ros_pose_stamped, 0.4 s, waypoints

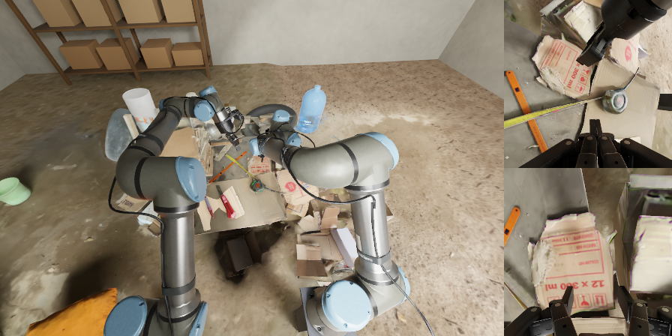R 710 -168 50, 3 15 -99, -13 -98 -16, 59. L 689 -10 181, -26 -39 -88, -83 -37 41, 0. Camera -63 -51 897, 65 -2 -76, -6 -100 -2
right_pose: {position: {x: 0.7104, y: -0.1681, z: 0.0504}, orientation: {x: -0.995, y: 0.067, z: -0.008, w: 0.078}}
right_gripper: {position: 0.0594}
left_pose: {position: {x: 0.6893, y: -0.0095, z: 0.1811}, orientation: {x: 0.829, y: -0.505, z: -0.008, w: 0.242}}
left_gripper: {position: 0.0003}

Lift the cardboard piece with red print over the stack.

right_pose: {position: {x: 0.7171, y: -0.1752, z: 0.0375}, orientation: {x: -0.995, y: 0.068, z: -0.007, w: 0.079}}
right_gripper: {position: 0.0590}
left_pose: {position: {x: 0.7239, y: -0.0606, z: 0.0888}, orientation: {x: 0.824, y: -0.515, z: -0.010, w: 0.235}}
left_gripper: {position: 0.0000}
